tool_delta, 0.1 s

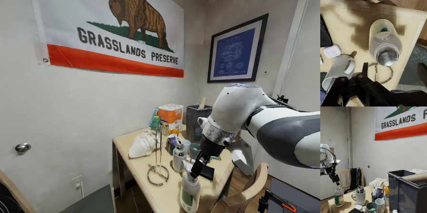R 155 325 312, -19 97 17, -67 0 -74, 79. Camera 533, 0 21 98, 100 -1 0

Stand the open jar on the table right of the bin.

R497501501500500500499
